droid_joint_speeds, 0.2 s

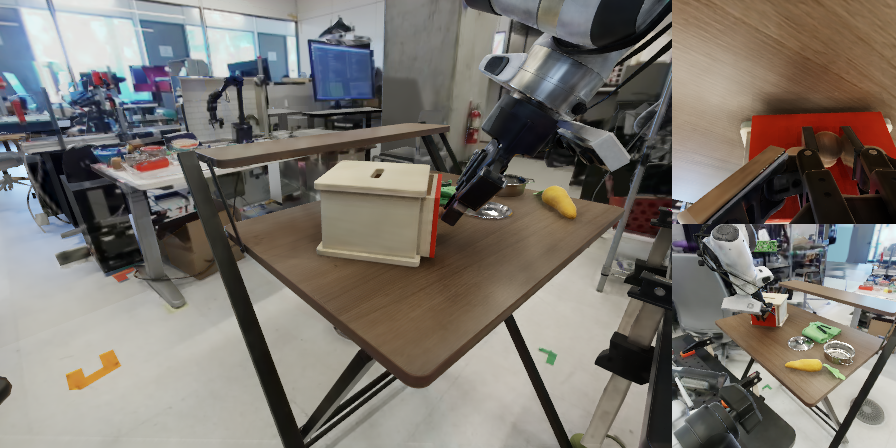R joints 25 32 -6 -122 112 173 -119, 573 137 57, 42 23 -88, -49 87 -1, 23. Camera 352 560 229, 69 -61 -38, -67 -74 -3

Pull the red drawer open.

[0.05, -0.09, -0.09, -0.15, 0.18, -0.07, -0.20, 1.00]
